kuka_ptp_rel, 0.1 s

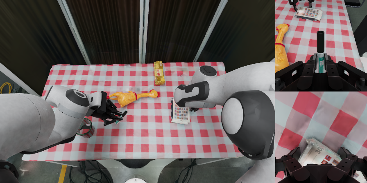R joints -10 23 4 -135 -4 158 14, 504 -296 10, -1 1 -100, -88 -48 0, 85. L joints 19 -4 -25 -155 -69 129 90, 374 86 133, 0 -71 -70, -100 -6 7, 15. Camera 106 -9 867, 49 1 -87, 2 -100 0

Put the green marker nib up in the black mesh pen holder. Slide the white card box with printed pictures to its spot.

R: PTP_REL {A1 1.01, A2 -1.04, A3 0.18, A4 -1.94, A5 -0.10, A6 0.92, A7 1.32}
R: GRIP(84.7)
L: PTP_REL {A1 1.68, A2 1.37, A3 2.04, A4 0.40, A5 0.20, A6 -3.91, A7 3.59}
L: GRIP(0.0)
